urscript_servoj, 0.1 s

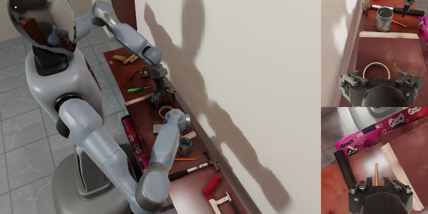R joints 2 26 -55 113 -23 16 -75, 351 -259 68, -1 -1 -100, 40 92 -1, 26. L joints -17 -47 72 -98 -50 35 29, 442 12 83, 5 -50 -86, -99 -11 0, 103. Camera 82 -748 1201, 23 55 -80, 92 -40 0
servoj([0.0421, 0.4532, -0.9567, 1.9671, -0.4062, 0.2810, -1.3037]) # right
rq_move(190) # right
servoj([-0.3047, -0.8120, 1.2559, -1.7074, -0.8738, 0.6124, 0.5147]) # left
rq_move(1) # left

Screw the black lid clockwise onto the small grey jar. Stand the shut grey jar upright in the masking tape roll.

servoj([0.0743, 0.4505, -0.9914, 1.9698, -0.3989, 0.2763, -1.2922]) # right
rq_move(188) # right
servoj([-0.3199, -0.8125, 1.2714, -1.7084, -0.8798, 0.6075, 0.5087]) # left
rq_move(0) # left
